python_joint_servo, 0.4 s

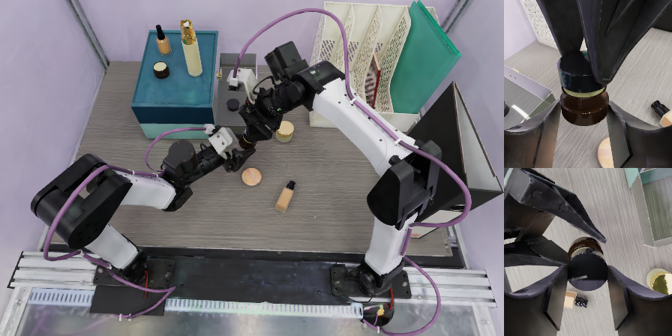R joints 36 109 107 -56 -30 -30, 324 14 205, 8 67 -74, 97 -23 -10, 44. L joints -34 91 26 67 19 8, 319 29 153, 60 -80 3, -79 -59 -15, 45. Camera -128 7 834, 48 1 -88, 4 -100 1
right.servo_j([0.624, 1.903, 1.875, -0.985, -0.517, -0.527])
right.gripper.move(0.044)
left.servo_j([-0.598, 1.597, 0.448, 1.176, 0.335, 0.145])
left.gripper.move(0.045)

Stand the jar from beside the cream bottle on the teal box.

right.servo_j([0.614, 1.921, 1.949, -1.047, -0.568, -0.555])
right.gripper.move(0.000)
left.servo_j([-0.593, 1.577, 0.450, 1.166, 0.337, 0.117])
left.gripper.move(0.000)
